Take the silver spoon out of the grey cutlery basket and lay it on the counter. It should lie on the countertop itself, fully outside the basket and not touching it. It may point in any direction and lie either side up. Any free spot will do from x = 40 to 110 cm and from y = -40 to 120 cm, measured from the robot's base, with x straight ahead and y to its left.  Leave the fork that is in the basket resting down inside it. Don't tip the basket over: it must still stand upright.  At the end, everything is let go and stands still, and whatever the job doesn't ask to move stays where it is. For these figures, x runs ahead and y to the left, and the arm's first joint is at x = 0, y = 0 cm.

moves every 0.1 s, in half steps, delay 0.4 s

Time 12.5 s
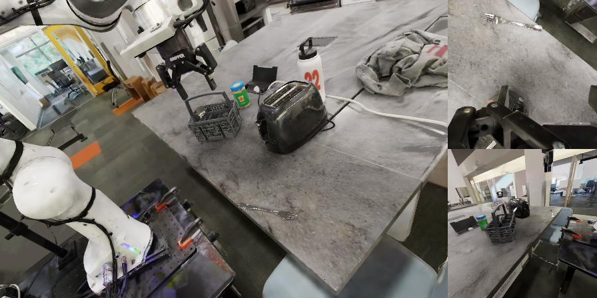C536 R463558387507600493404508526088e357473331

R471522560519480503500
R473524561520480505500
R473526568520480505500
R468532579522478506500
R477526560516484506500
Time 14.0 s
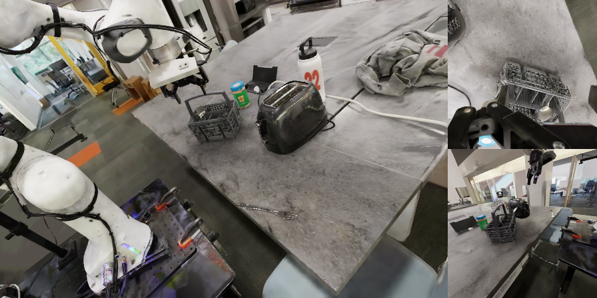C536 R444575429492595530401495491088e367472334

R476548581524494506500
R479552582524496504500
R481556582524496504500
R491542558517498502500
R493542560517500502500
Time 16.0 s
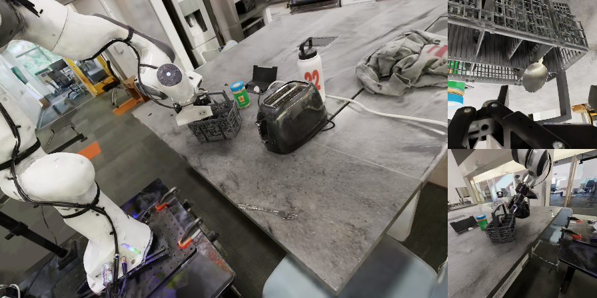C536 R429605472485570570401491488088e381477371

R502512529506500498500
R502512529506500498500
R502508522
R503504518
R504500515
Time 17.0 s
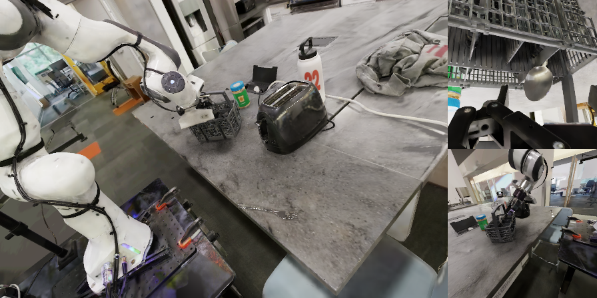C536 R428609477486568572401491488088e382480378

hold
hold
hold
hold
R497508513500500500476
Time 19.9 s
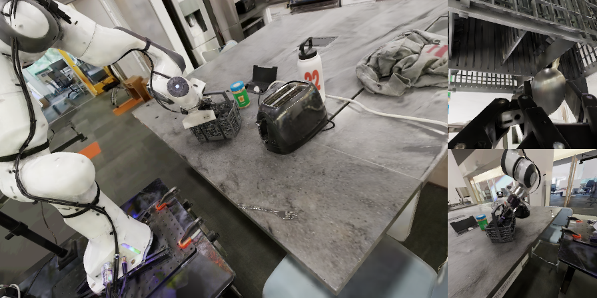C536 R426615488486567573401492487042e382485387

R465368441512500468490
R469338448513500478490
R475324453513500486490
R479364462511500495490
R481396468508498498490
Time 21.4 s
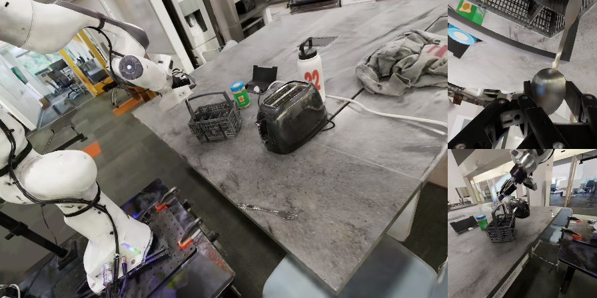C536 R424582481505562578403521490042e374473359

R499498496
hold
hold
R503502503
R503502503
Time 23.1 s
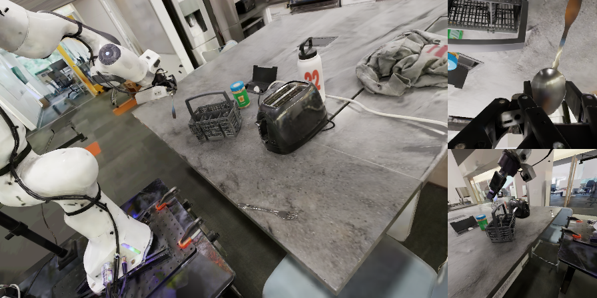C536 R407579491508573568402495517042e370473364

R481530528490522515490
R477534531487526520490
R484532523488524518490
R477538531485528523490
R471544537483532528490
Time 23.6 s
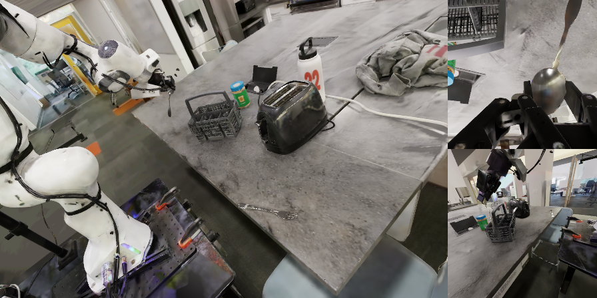C536 R403580498508577564406486530042e369475369

R466548549480536532490
R466550559478540533490
R470554564478540533490
R473556568477540531490
R475560567477540531490
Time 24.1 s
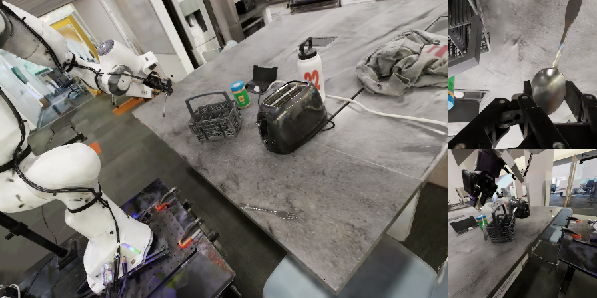C536 R397583502508581558414476545042e368476373

R475562567477540531490
R474566565478540533490
R472568566478542533490
R470570564478542535490
R469570562478540535490
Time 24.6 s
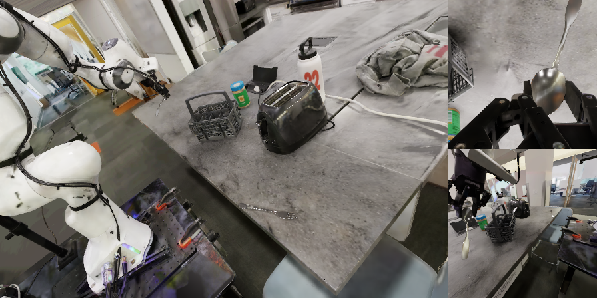C536 R388591512501589546436465569042e364481383

R469574562479540537490
R471576560481540536490
R473578559481540536490
R474580557479540537490
R474580555479540539490
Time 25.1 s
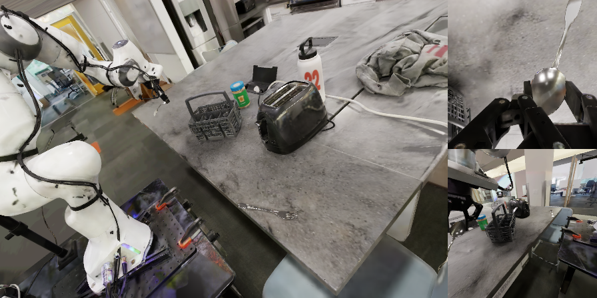C536 R382601520493593536463464586042e361489395

R473582553479538539490
R474582551482538540490
R474584549482538540490
R475586544482540540490
R476586542482540540490
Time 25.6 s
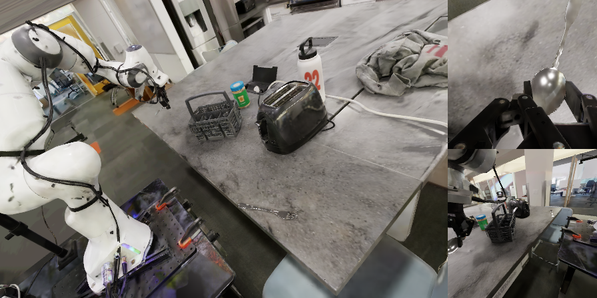C536 R377611527484594530491469595042e361499405

R478586539482538540490
R479586537482538540490
R480586534482538542490
R482588532482540542490
R485584527485534537490
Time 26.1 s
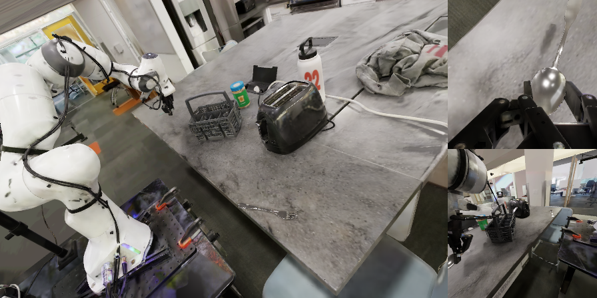C536 R374626532470592526524481595042e364511414

R487580522486528533490
R487562520491520527490
R486548518494514522490
R488530516496508518490
R487520514498506515490
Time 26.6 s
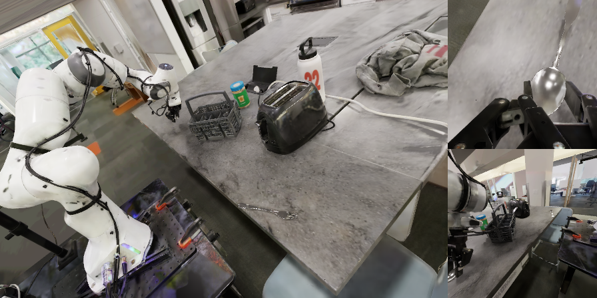C536 R372638535459588525546496589042e368522420

R489512511499502513520
R488510509499502511520
R489476507499500511533
R489440505499500511527
R493396504498500509531
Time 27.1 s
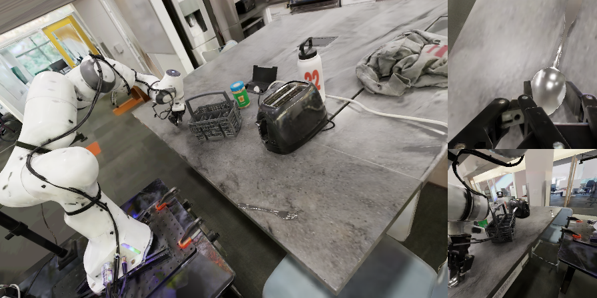C536 R372645536456586526553502585042e371528422

R495358497498500507521
R499384488497500505512
R501426479
R500476469494498500500
R499508467494498500500
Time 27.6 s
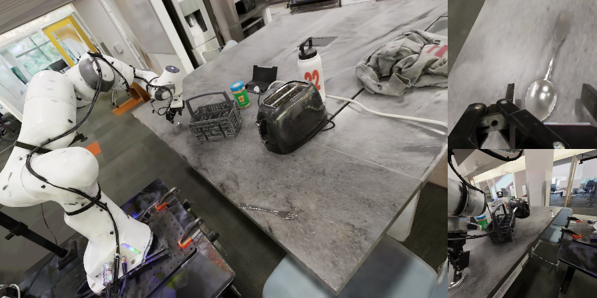C536 R371634540452584527554503584085e371525421

R498516471494498500500
R498512476494498500500
R497504482
R499496490
R500494494
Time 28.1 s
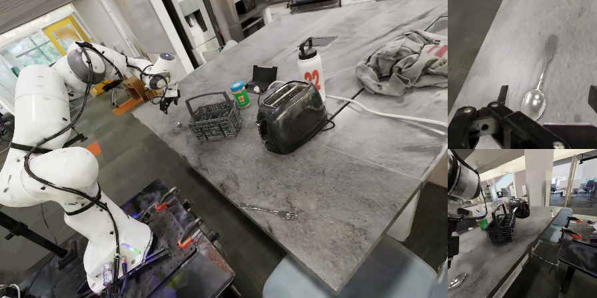C536 R371625539452583528554504584088e371519418

R501492498
R501496498
hold
hold
hold
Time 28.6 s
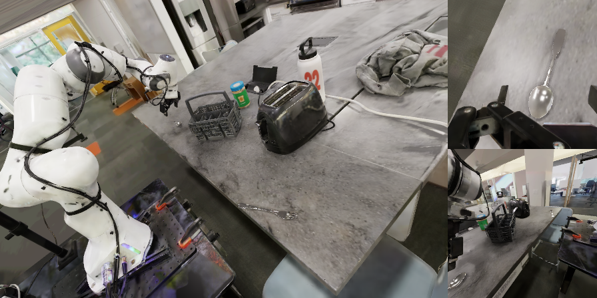C536 R371625537452584526553505584088e371518418

hold
hold
hold
hold
hold
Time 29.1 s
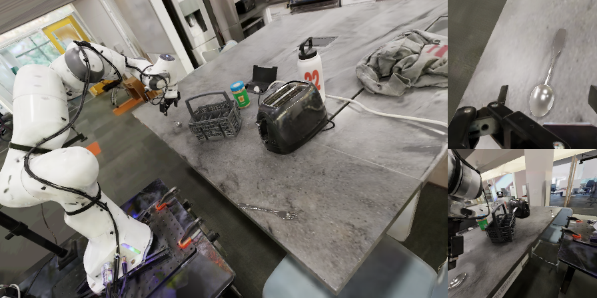C536 R371625537452584526553505584088e371517418

hold
hold
hold
hold
hold
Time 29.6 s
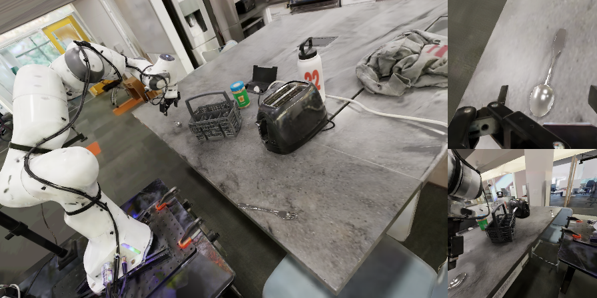C536 R371625537452584526553505584088e371517418

hold
hold
hold
hold
hold
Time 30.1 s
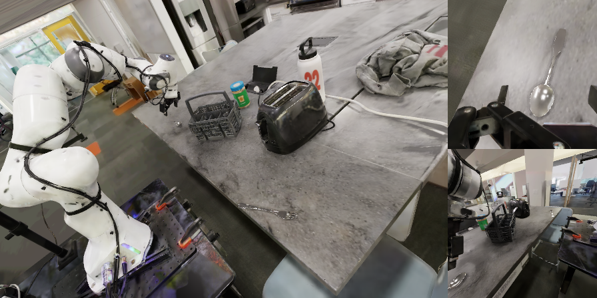C536 R371625537452584526553505584088e371517418

done
